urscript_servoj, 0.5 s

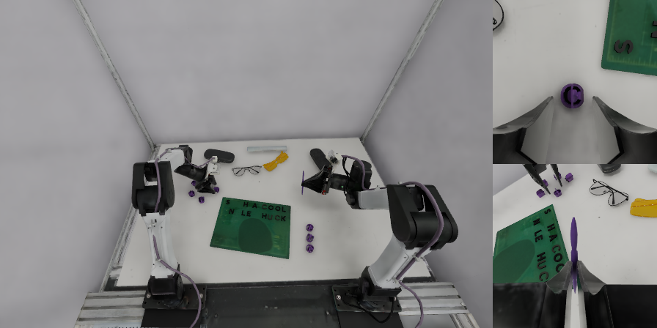R joints -1 102 42 45 -70 6, 371 -156 135, 37 92 -10, 86 -38 -33, 6. L joints 3 129 95 -56 50 93, 420 221 34, 0 -77 -64, -100 1 -1, 45. Camera -115 52 825, 64 3 -76, 1 -100 -3
servoj([-0.0226, 1.7852, 0.7315, 0.7862, -1.2140, 0.0965]) # right
rq_move(237) # right
servoj([0.0467, 2.2489, 1.6497, -0.9723, 0.8756, 1.6174]) # left
rq_move(130) # left

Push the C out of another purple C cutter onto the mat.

rq_move(255) # right
servoj([0.0467, 2.2484, 1.6497, -0.9723, 0.8741, 1.6192]) # left
rq_move(255) # left
